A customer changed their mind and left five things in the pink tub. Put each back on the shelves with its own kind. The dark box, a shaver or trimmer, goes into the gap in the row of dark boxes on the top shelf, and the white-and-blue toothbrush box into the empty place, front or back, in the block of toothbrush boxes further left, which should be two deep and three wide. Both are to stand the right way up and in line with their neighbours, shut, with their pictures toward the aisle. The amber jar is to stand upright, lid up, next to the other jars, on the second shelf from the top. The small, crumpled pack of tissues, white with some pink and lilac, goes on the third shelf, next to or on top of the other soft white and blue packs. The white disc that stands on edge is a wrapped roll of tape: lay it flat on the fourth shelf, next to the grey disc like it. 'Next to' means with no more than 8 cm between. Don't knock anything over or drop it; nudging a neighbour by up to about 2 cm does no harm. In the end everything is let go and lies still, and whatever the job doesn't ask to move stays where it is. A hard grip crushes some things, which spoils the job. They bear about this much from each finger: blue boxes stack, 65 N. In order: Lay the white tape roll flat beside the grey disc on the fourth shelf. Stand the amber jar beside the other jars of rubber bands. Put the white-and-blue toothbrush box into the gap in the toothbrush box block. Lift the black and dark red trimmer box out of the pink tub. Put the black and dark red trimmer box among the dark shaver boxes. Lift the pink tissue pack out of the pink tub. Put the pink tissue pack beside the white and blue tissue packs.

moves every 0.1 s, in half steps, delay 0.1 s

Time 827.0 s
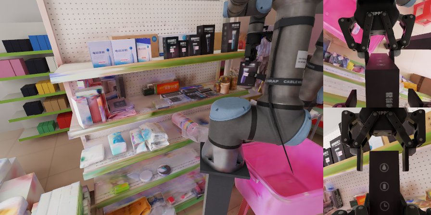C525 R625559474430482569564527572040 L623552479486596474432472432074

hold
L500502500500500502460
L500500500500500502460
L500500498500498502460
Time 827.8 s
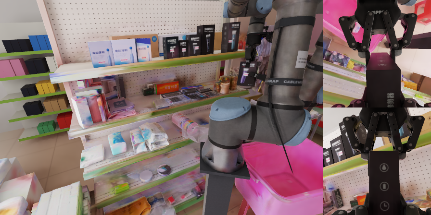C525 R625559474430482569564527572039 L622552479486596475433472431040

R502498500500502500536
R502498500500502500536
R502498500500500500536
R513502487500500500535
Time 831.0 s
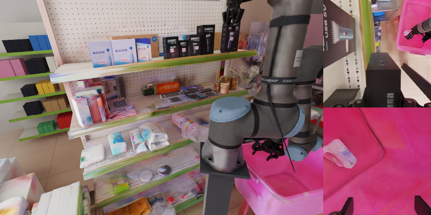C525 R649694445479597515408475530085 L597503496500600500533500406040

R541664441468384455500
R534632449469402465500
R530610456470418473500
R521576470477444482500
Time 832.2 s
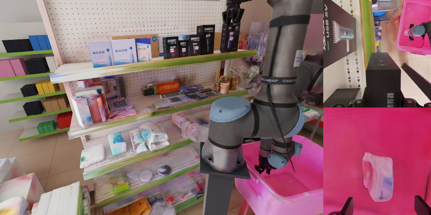C525 R656723435505599488407500464085 L597503497500600500533500406040

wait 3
L493500515498500502490
L487500531
L480500551
L470498566
L468498576
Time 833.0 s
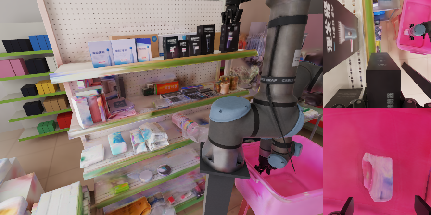C525 R656723435505599488407500464085 L596503499500600499533499406040

L465498581
L468502576
L470506568
L478516550
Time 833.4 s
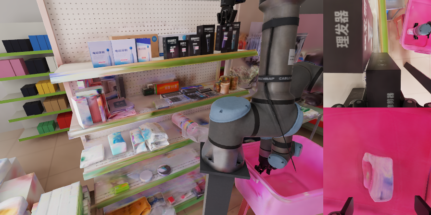C525 R656723435505599488407500464085 L593503508499600499533499406040

L483524535
L488526521
L493526513
L496522506
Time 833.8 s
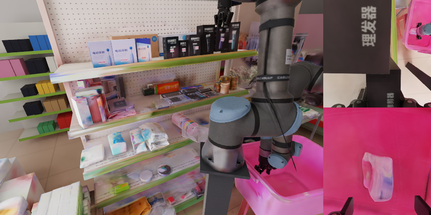C525 R656723435505599488407500464085 L591505513499600499533499406040

L496516504
L498508502498500502518
L498502502500500502518
L498498500500500502518
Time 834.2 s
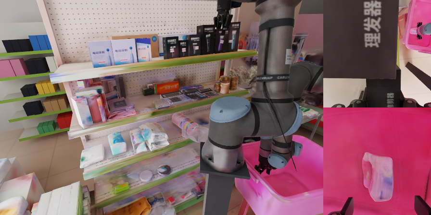C525 R656723435505599488407500464085 L590508514499600499533499406040

L498498500500500500518
L500484500500500500515
L500472502
L500448502
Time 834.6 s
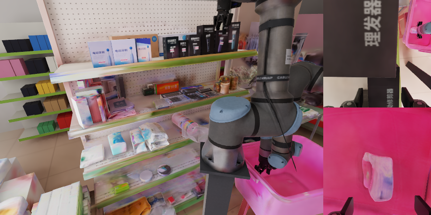C525 R656723435505599488407500464085 L590507514499600499533499406058

L500428502
L500414502
L502404500
L502414500
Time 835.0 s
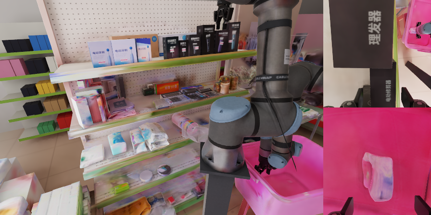C525 R656723435505599488407500464085 L590500514499600499533499406058

L502428500
L500450500
L500470500
L500484500
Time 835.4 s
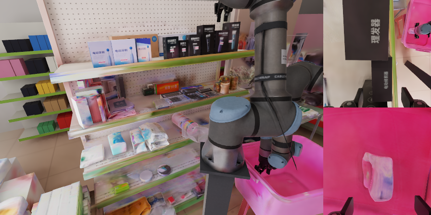C525 R656723435505599488407500464085 L590491514499600499533499406058

L500492500
hold
hold
hold
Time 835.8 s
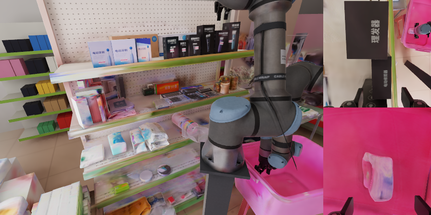C525 R656723435505599488407500464085 L590489514499600499533499406058

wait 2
R500524496500502500500
R499548492500506498500
R501578488500506498500
R501598484
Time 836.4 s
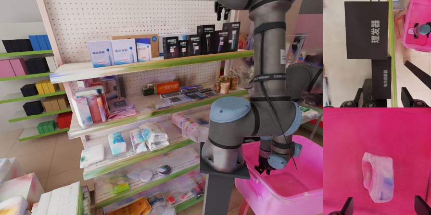C525 R656726435505599488406501465085 L590489514499600499533499406058

R503602484
R503598486
R503582488
R503568490
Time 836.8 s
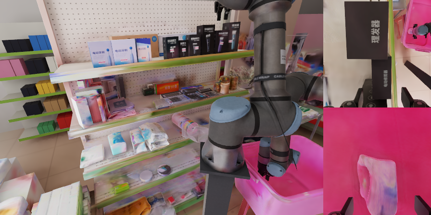C525 R656736433505599488406501466085 L590489514499600499533499406058

R503546492
R502530496
R500516496502500500460
R500510498502500500460
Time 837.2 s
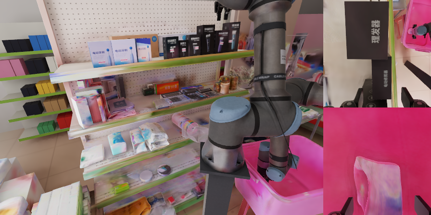C525 R657743432505599488406501467085 L590489514499600499533499406058

R500506498500500500460
hold
R500502498500500500460
R500500498500500500460
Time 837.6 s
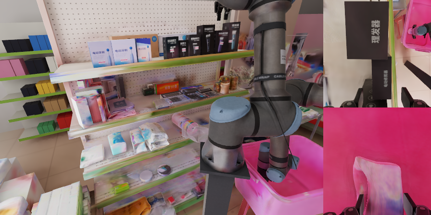C525 R657743432505599489406501467044 L590489514499600499533499406058

R500500498500500500460
R500500500500500500460
R500500500500500500461
R500500500500500500465
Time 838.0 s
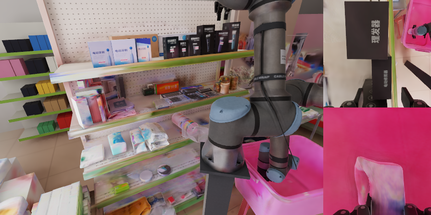C525 R657744432505599489406501467035 L590489514499600499533499406058

R500500500500500500465
R500480500500500500465 L499502482498518500500
R500460500 L499506464494536500500
R500426500 L500512432490568499500
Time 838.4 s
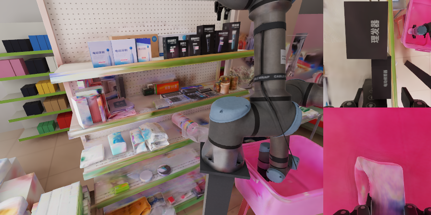C525 R657743432505599489406501467035 L590489513499600498531499405058

R498396504 L498518405486596497500
R496356506502504500490 L498536381482622495527
R496322506504506502490 L497552363479642490527
R484296519515540513490 L498588359475654486527
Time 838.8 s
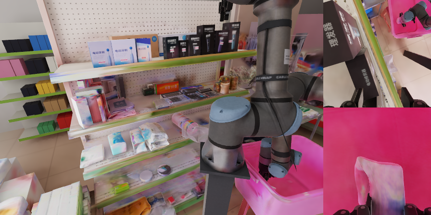C525 R657732432505599489406501467035 L590491503498600494496494400058

R475278530526572524490 L498618359471660484527
R461270541533606543490 L499656369468658479513
R452264548535630557490 L498682379468654475500
R439264553528640573490 L497702391468646473500
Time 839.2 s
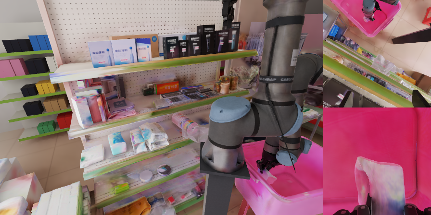C525 R654707435495600497401495491035 L589503487497599484436486424084

R429262554521644584490 L496714399470638469500
R413266557508638597490 L496722405475634468500
R401270556499632604490 L495726409477630466500
R375286554485618611490 L491728415483632464500
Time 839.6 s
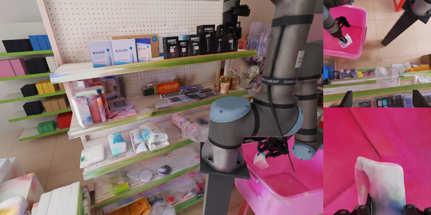C525 R644677442465591522424459550035 L589531474496596472402490482085

R355302552473606614490 L489730419485636465500
R330324546458590615490 L480730424489646463500
R312342543448576616490 L474728430493656463500
R296356537438560613490 L463718441493666467500
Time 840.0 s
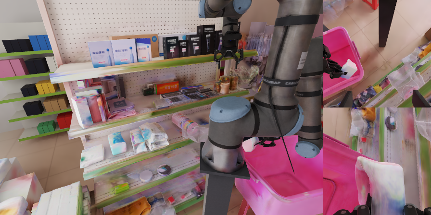C525 R629657447441574533471442576035 L587555466494595470405504531085

R289368531433548611490 L454706448494672471500
R287376525425536606490 L447682462494672477500
R288382519421528602490 L442660471493670483500
R304392514422518590490 L443630481493654487500
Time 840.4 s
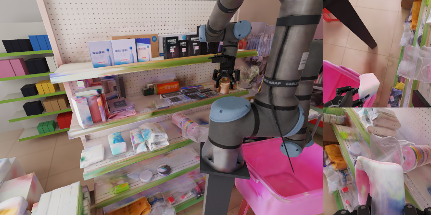C525 R601639452417546533518466592035 L581582459485596476455515588085

R320402511425512580490 L449606488491638493500
R351420508437506563490 L456580492490612497500
R377434506446502552490 L464560495490592499500
R401446504457500541490 L476540498494564500500
